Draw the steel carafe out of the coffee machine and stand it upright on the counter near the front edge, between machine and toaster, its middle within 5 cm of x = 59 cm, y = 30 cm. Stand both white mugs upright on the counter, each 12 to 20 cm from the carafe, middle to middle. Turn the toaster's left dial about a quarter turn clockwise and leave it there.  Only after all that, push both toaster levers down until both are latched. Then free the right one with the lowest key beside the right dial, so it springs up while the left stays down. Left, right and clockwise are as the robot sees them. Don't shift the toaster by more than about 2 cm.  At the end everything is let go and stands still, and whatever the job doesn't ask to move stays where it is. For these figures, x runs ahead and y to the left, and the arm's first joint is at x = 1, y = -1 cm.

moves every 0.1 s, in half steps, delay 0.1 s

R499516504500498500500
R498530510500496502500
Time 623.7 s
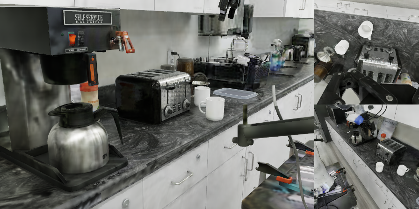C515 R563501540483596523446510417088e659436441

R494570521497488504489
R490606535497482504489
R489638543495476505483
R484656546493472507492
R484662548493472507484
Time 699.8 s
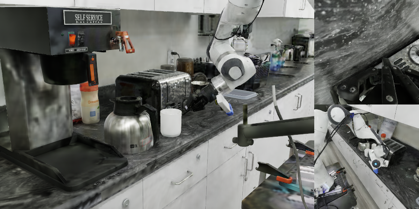C515 R527597571421561507450443435000e589463495

R498500502
R498496500
R500494498
R500494498
R503494496
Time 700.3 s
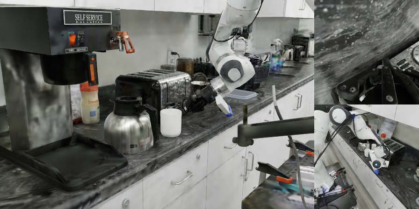C515 R526597571421561507451443435000e589464495

R503496496
R503496496
R503496496
R503496496
R503496496
R503496496
R503496496
R503496496
R503496496
R503496496
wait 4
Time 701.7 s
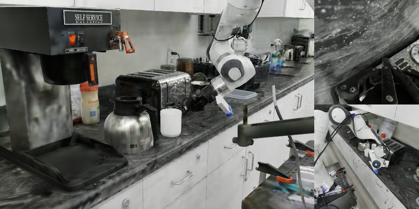C515 R526596571421560507450442435000e589464495

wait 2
R498502502
R495502505502498500500
R493502507
R490502509
R488502510
R486502512
R484502513
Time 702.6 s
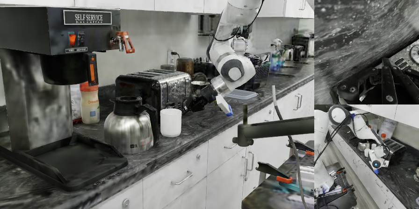C515 R526596571420560507451443434000e589464495

R484504513
R486506512
R486508510
R488510510
R488510508
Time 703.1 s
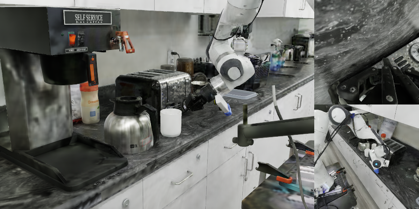C515 R525595572420560507452443434000e589464495

R490510509
R491510507
R493510507
R493506505
R493502505
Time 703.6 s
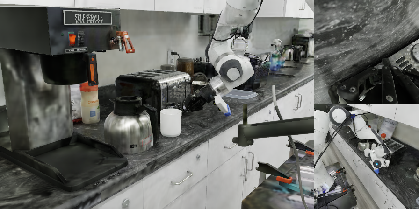C515 R525597572420560507452443433000e588465496

R493498505
R493496505
R493494503
R493494503
R505486495
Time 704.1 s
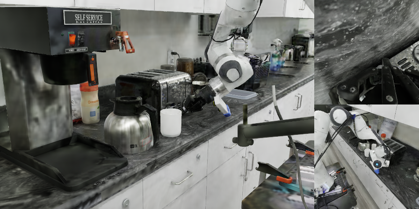C515 R525597572421560507451443434000e589465495

R516478487
R547456463500500500530
R577434442500500500530
R593420429500500500540
R601412420500500502540
R586426423502498502540
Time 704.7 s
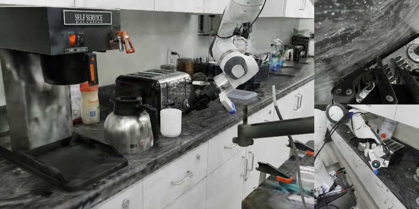C515 R532591569421561507450443435030e593459493

R569444428502498500540
R548464441502498500540
R534478453502496498539
R529488462502496498531
R526492468503496496522
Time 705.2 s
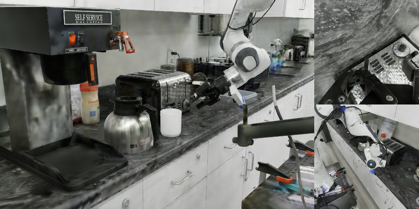C515 R538585564420559507451441436076e600451489

R525494472503496496512
R525492474
R522492477
R515490484
R510494491
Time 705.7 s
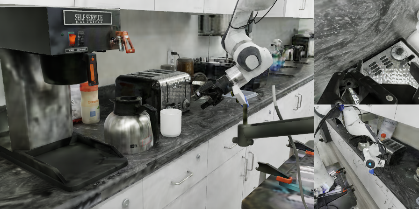C515 R540584561421561506451443434088e601450488

R503496496
hold
R498504502
R497506504
R497506504
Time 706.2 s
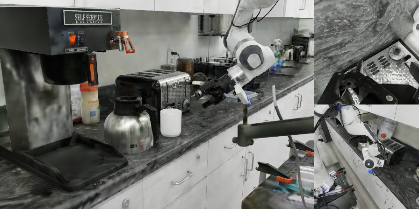C515 R541583560421560506451443434088e603448487

R499506504
R499506504
R499506504
R499506504
R499506504
R499504504
R497504506
R497502506
R497500506
R497500504
hold
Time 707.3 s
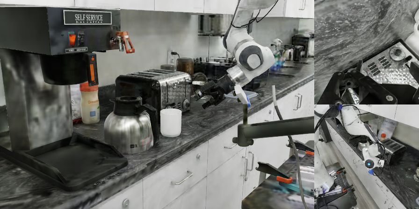C515 R541584560421561506451443434088e602449487

hold
hold
hold
hold
hold
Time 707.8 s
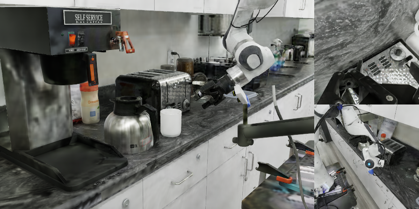C515 R541584560421561506451443434088e602449487

hold
hold
hold
hold
hold
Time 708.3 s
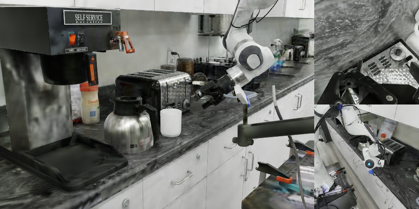C515 R541584560421561506451443434088e602449487

hold
hold
hold
hold
hold
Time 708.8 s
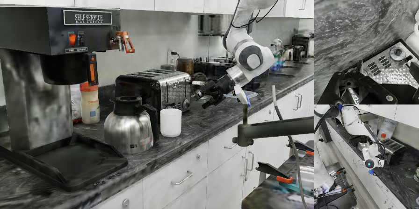C515 R541584560421561506451443434088e602449487

done
